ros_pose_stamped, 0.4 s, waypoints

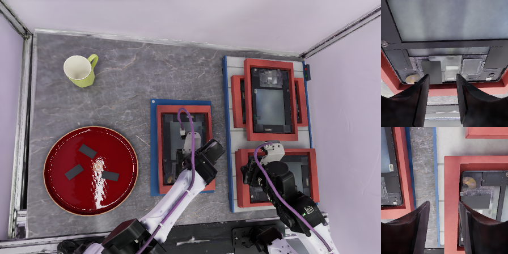R 271 -214 151, 56 0 -83, 1 -100 0, 39. L 255 -11 46, 6 -2 -100, 2 -100 2, 36. Camera 307 171 900, 13 -23 -96, -1 -97 23
right_pose: {position: {x: 0.2711, y: -0.2141, z: 0.1509}, orientation: {x: -0.957, y: -0.006, z: -0.290, w: 0.000}}
right_gripper: {position: 0.0393}
left_pose: {position: {x: 0.2553, y: -0.0109, z: 0.0459}, orientation: {x: 1.000, y: 0.009, z: 0.028, w: 0.009}}
left_gripper: {position: 0.0361}

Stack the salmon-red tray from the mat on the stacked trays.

right_pose: {position: {x: 0.2615, y: -0.1640, z: 0.1509}, orientation: {x: -0.957, y: -0.007, z: -0.289, w: 0.001}}
right_gripper: {position: 0.0397}
left_pose: {position: {x: 0.2757, y: 0.0389, z: 0.1159}, orientation: {x: 0.987, y: -0.098, z: 0.106, w: 0.075}}
left_gripper: {position: 0.0405}
